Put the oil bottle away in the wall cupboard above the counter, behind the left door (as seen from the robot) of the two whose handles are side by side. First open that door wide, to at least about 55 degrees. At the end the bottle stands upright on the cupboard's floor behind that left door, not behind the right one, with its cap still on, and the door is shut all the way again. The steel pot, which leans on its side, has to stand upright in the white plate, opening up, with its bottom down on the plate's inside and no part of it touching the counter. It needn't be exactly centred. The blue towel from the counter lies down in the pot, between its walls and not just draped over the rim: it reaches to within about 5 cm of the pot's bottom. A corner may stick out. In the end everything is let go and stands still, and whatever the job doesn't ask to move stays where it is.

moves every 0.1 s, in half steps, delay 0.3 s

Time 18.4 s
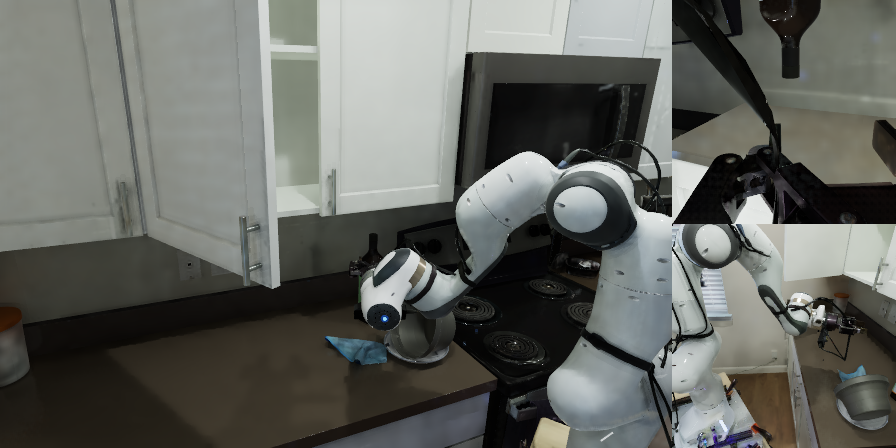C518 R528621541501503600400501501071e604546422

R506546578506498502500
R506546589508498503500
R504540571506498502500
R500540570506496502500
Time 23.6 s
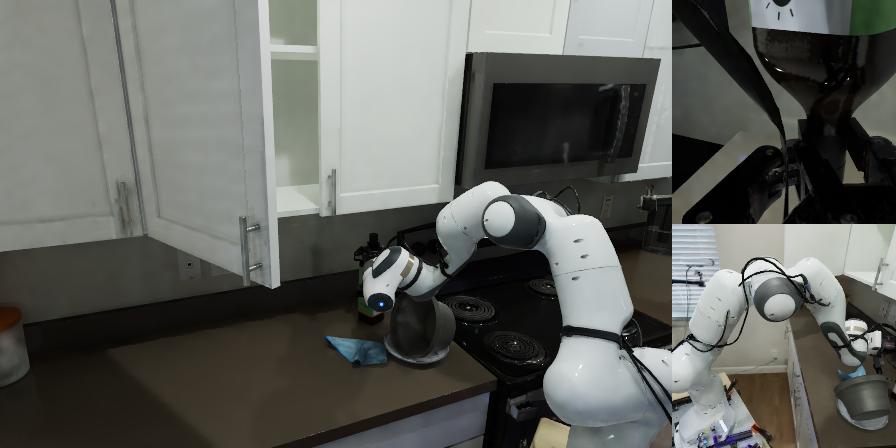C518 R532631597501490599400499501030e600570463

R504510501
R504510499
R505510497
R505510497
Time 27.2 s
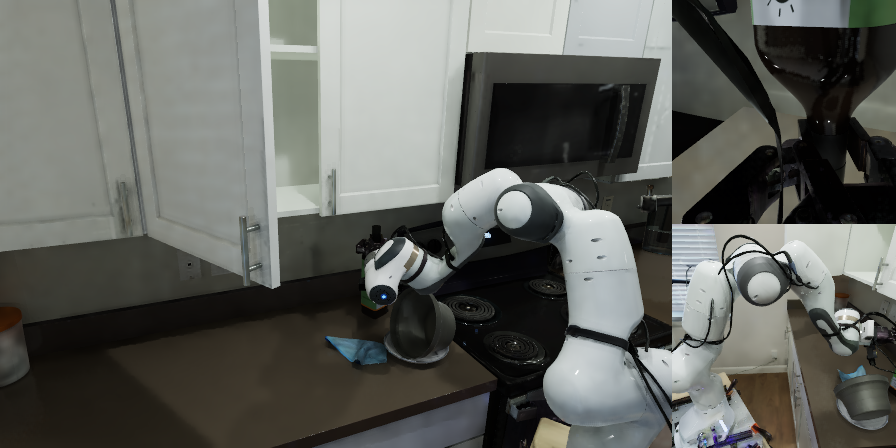C518 R534621588503490599400500503030e602561454

R497500497
R497498497
R497498497
hold
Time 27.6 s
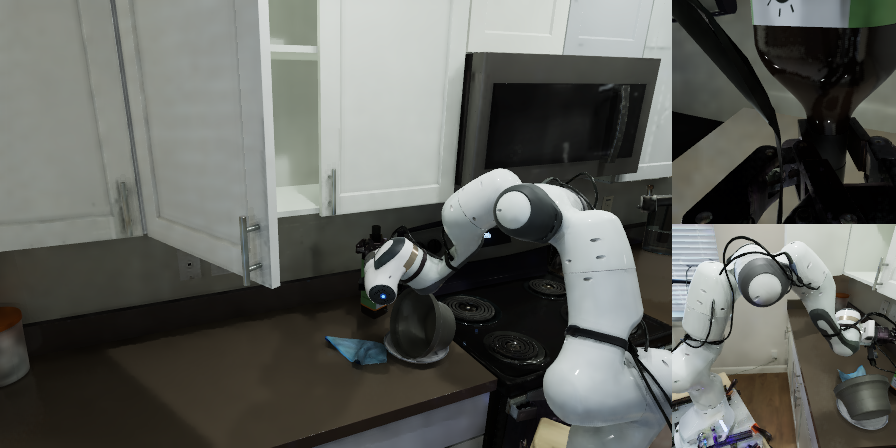C518 R534621589503490599400500503030e602561454

hold
hold
hold
hold
R495496477
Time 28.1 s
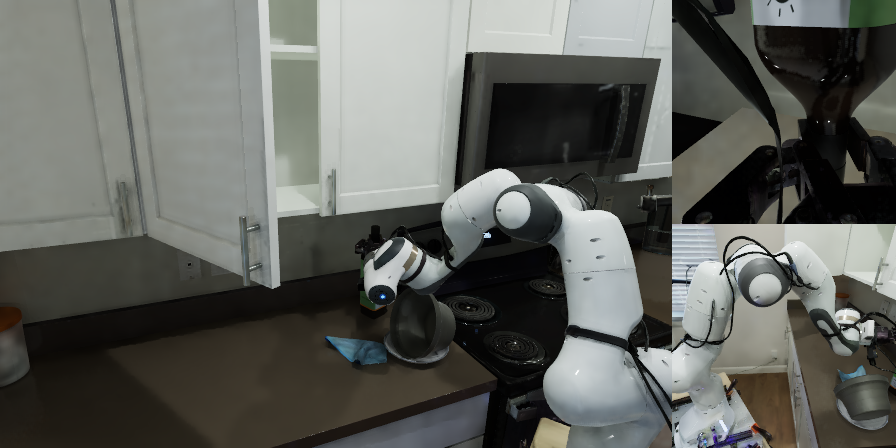C518 R533621589502490599400500502030e602561454

R486492455500498500490
R477490429499496502490
R475486405
R482482391497498501490
R489478382
R496476380498500499490
R499476382
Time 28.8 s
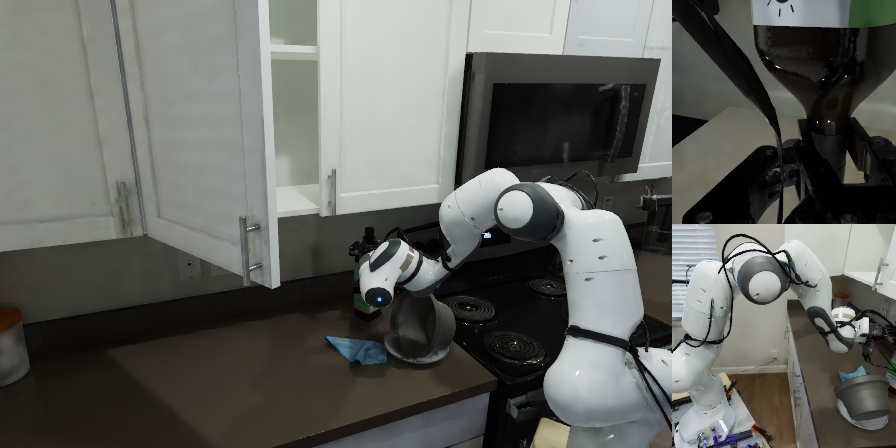C518 R527621582499491600400500499030e601560451

R511480409
R511480409501504498490
R510480406501502498490
R506480399
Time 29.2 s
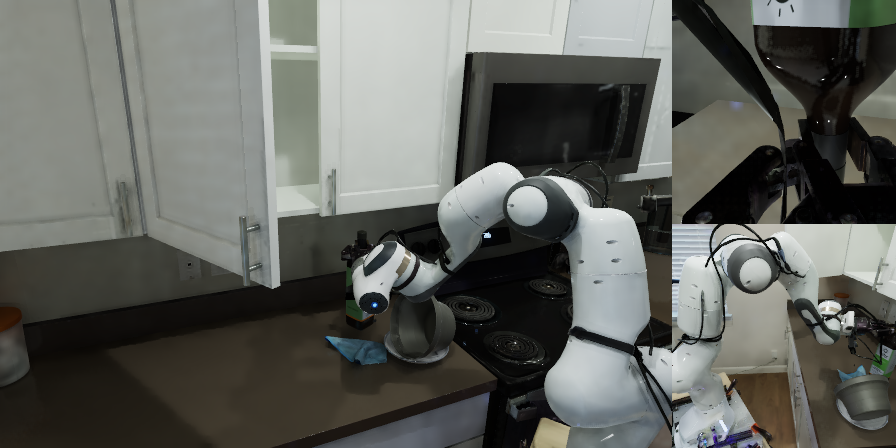C518 R521619568496493600400500496030e600555444

R510480415
R509478410500504500490
R508476408500502500490
R504476400
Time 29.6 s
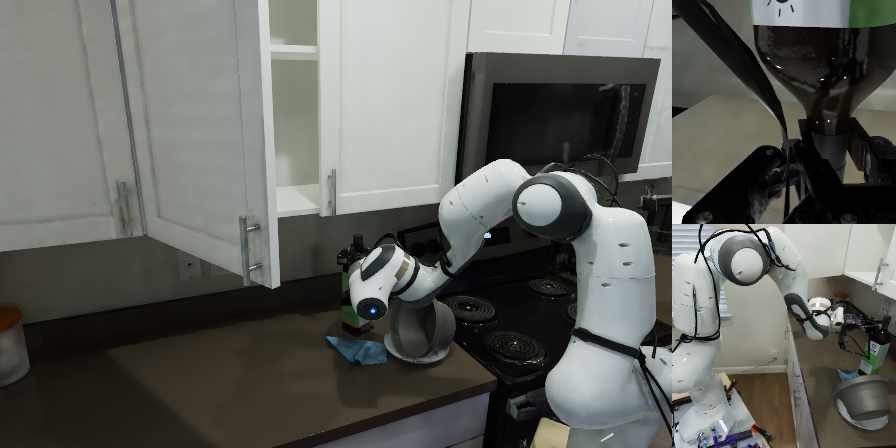C518 R517618557494494600400500494030e601552437

R511476417
R508472414503502497490
R508470412
R506466407503502499490
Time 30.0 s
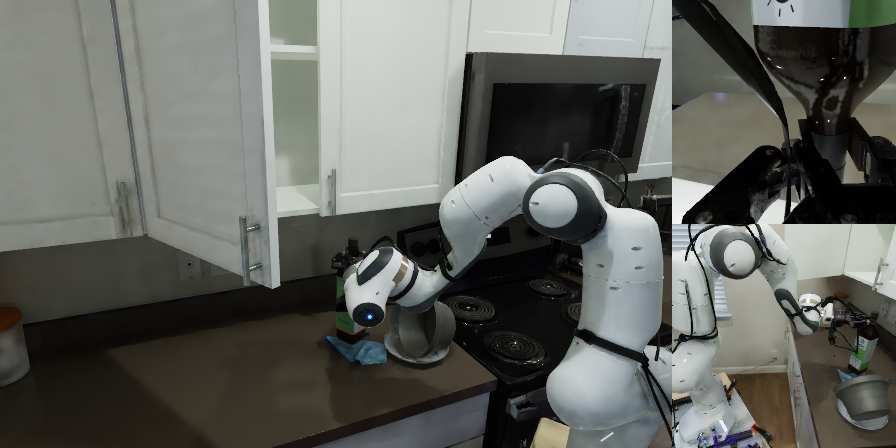C518 R513617546493496600400499493030e601549431

R511468423
R501444416503500499490
R493422409503500497490
R482390414503496497490
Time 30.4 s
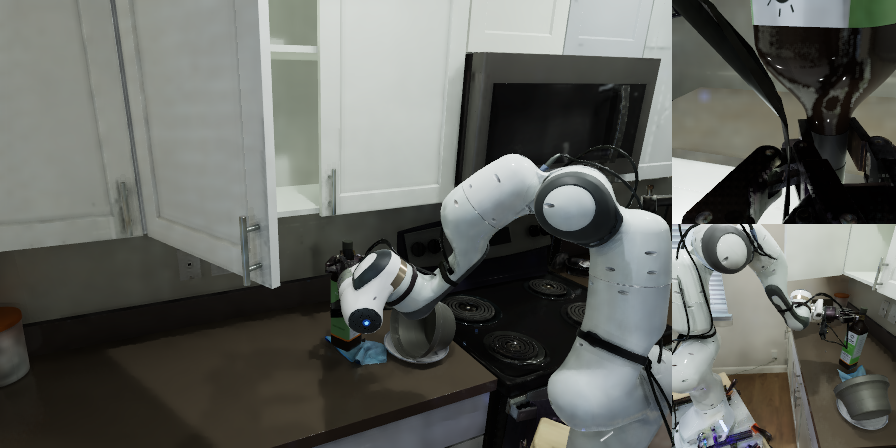C518 R509615534491497600400499491030e601547424

R475366424503492499490
R475346447504490499490
R477336469504490501490
R477334486504492501490
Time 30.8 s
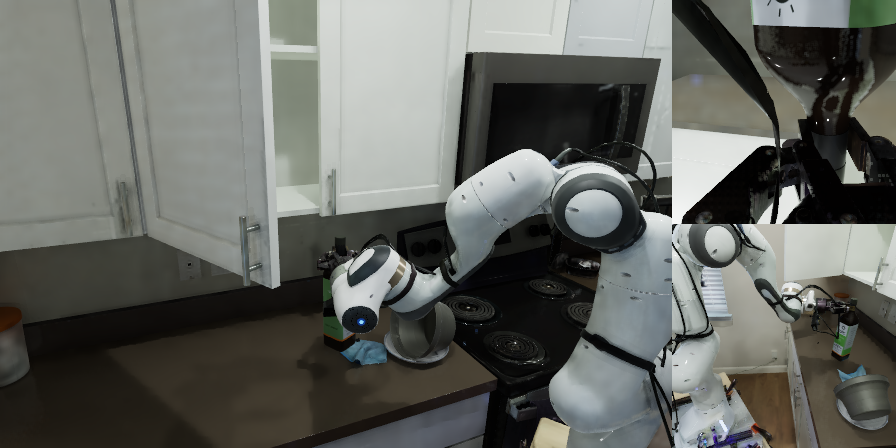C518 R503606523488497599401500488030e603545416

R475338494502492501490
R471344499502490501490
R468346500500490500490
R466348501500490500490
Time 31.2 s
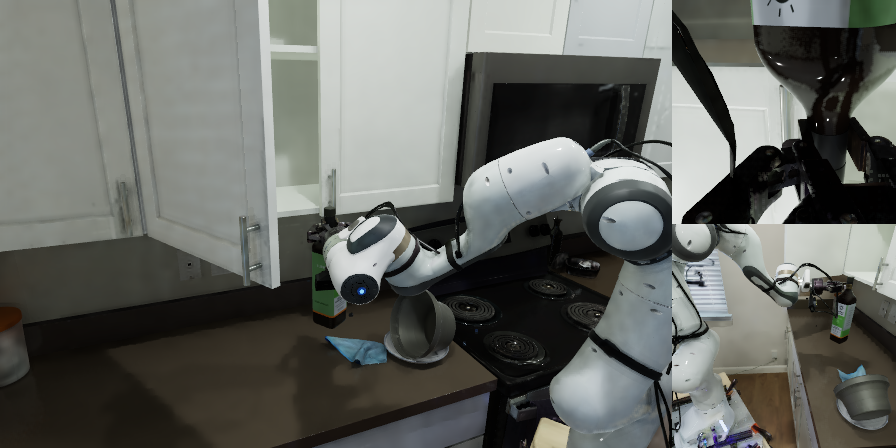C518 R496583517481494598402500481030e608544405

R461348502500490500490
R460348501499488502490
R457348502499488502490
R454350506497486501490
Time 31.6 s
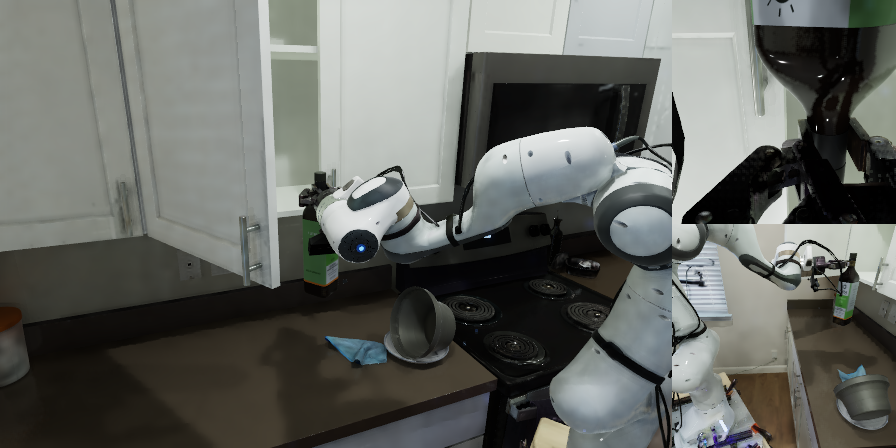C518 R490560515475492597403500475030e610543401

R451350507497486501490
R445352513497486501490
R441354520497486501490
R430370552497484501490
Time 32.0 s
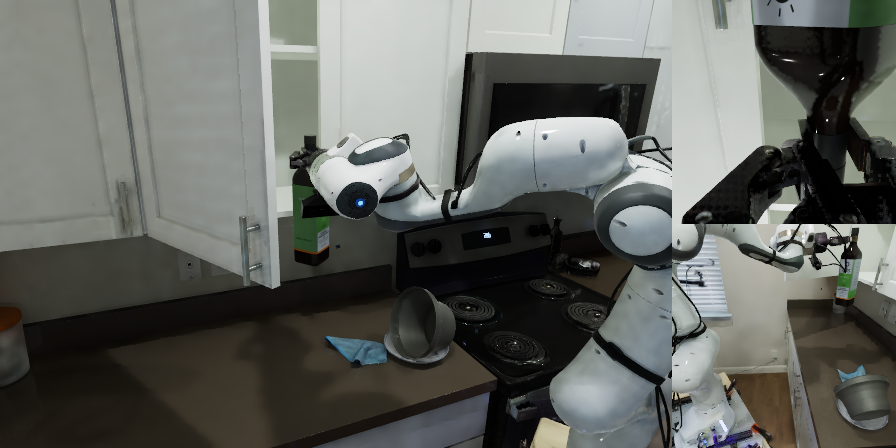C518 R485537512470490595405501470030e610543402

R421386583495482503490
R425430612493484502490
R431468631493486502490
R435496637491488501490
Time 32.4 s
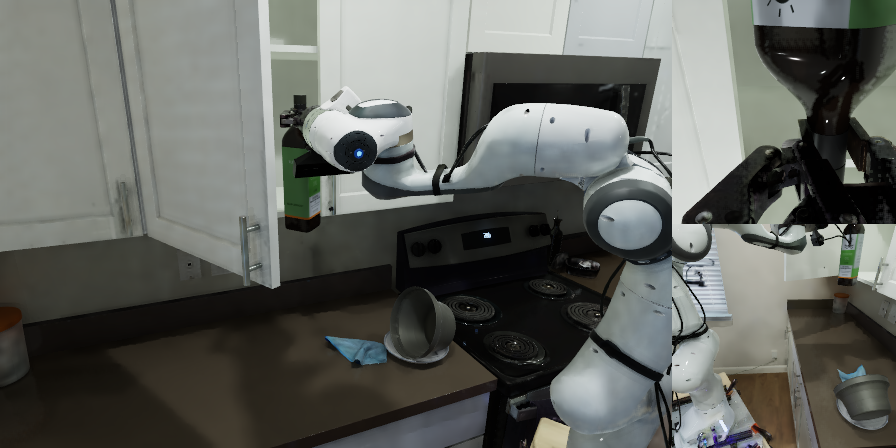C518 R479515511465487593407502464030e608544407

R445504606493488502490
R449502601497488503490
R451498595499488504490
R451496602501490504490
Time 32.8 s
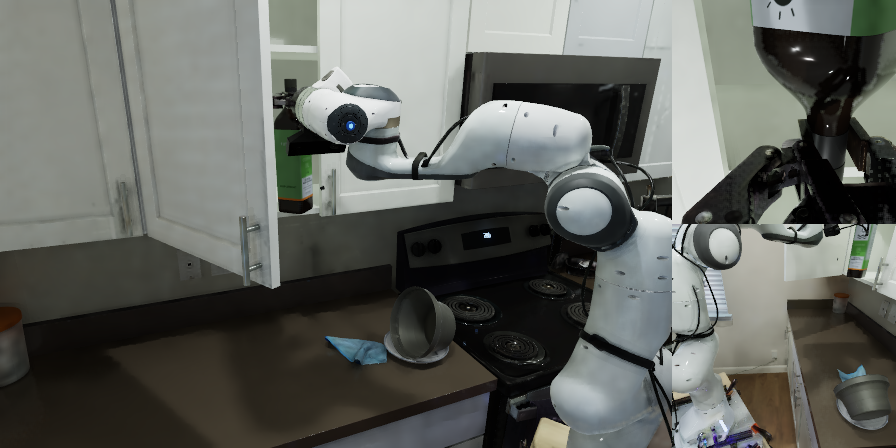C518 R473509525461489592408501461030e601547421

R457496585501490504490e440552577
R455500590501490504490e433564581
R456502588499490502490
R455502584499490504490
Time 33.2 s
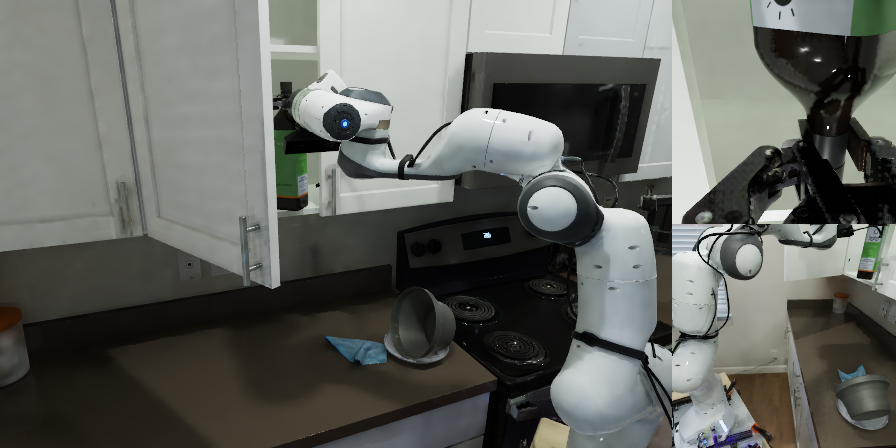C518 R469510537459490591409501459030e595552432

R457504578499490504490
R460508569498490506490
R466512558498490506490
R469512549498490506490
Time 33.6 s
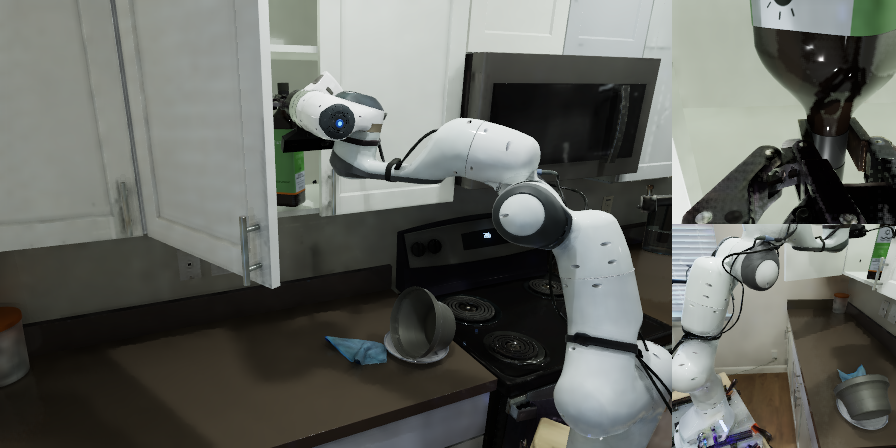C518 R466510548458490590409502458030e589558441

R472512539498490506490
R477510532498490506490
R479506525498492506490
R482510517498492506490
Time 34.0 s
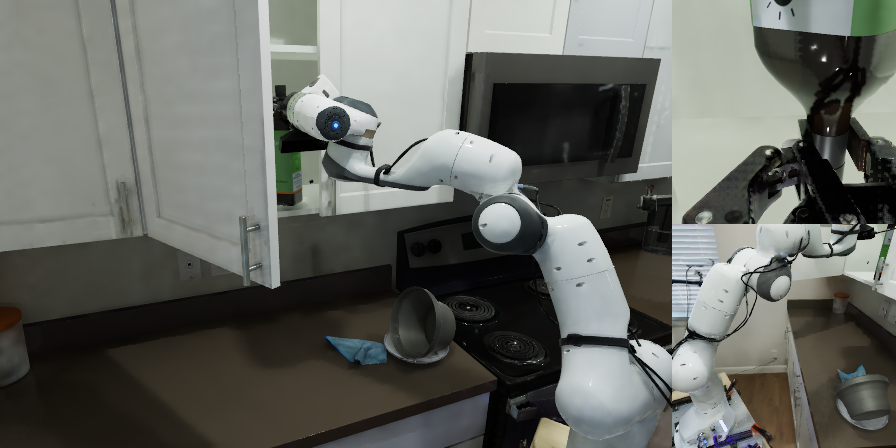C518 R463512555457490590410503457030e583565447

R484516511498492506490
R485522508496492505490
R485520506498492506490
R487518506498492506490
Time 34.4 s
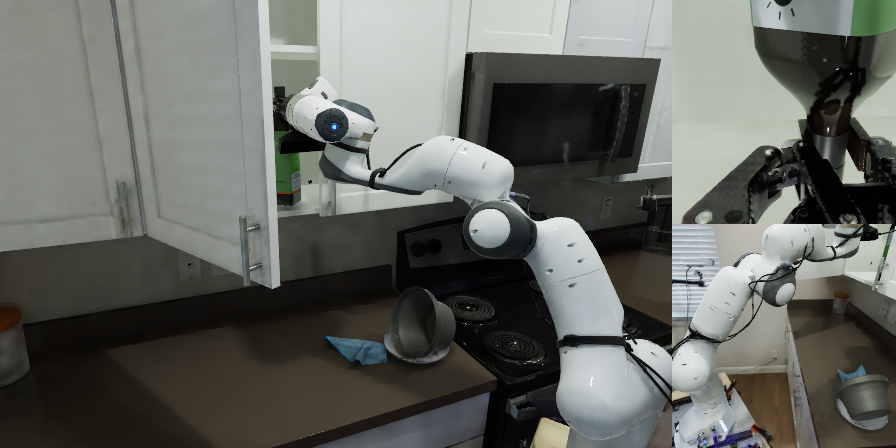C518 R462513558457490590410502457030e580569449

R488516504498492506490
R490514505498492506490
R490514505498494506490
R490514505498494506490
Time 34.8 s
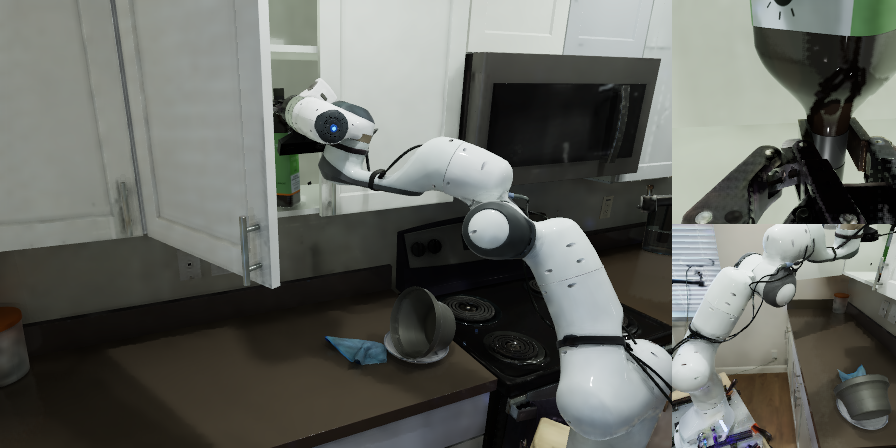C518 R461514558456490589410502456030e580569449

R492512506499494504490
R494510504
R496508505
R498508506
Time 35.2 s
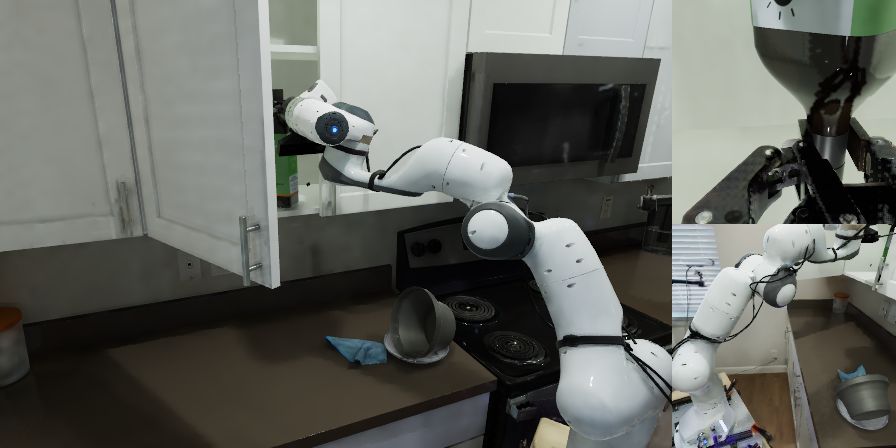C518 R461514558455490589411501455030e580569450

R496508505
R497508503
R497508503
R497508503
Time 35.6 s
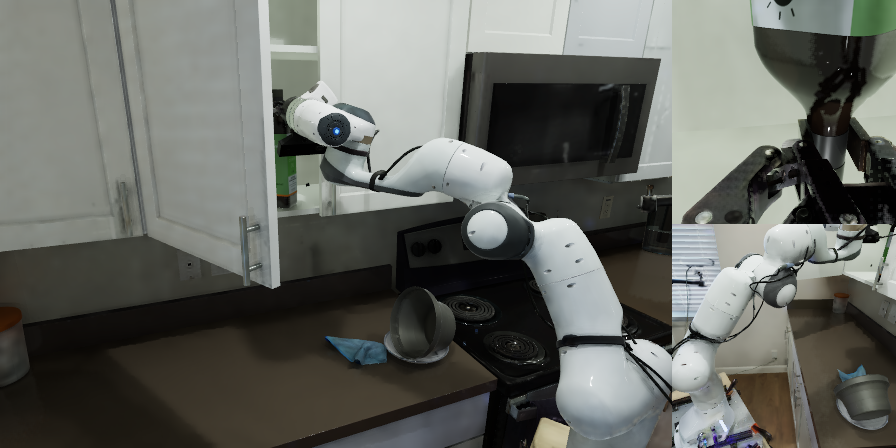C518 R460514558454489588411500453030e580570450

R497508503
R497508503
R497508503
R497508503
R497508501
R497508501
R497508501
R497508501498500499525
R497508501498500499525
R497508501498500499525
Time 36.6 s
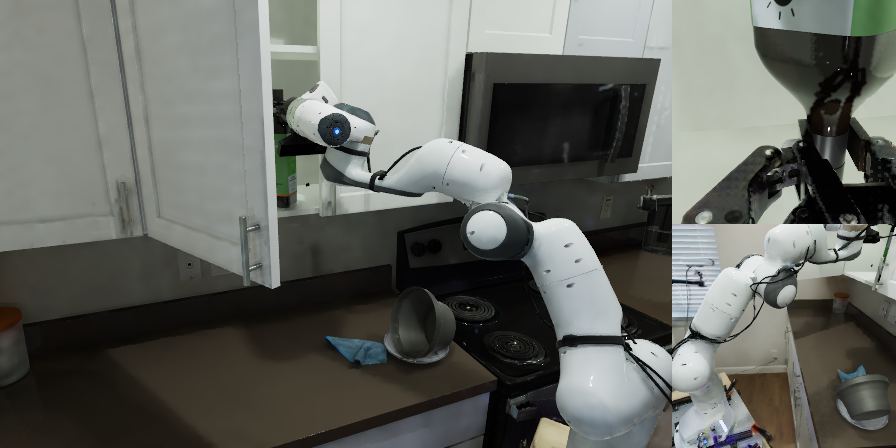C518 R460514558454489588411500453030e580570450

R497508501498500499518
R497508501498502499509
R499506502
hold
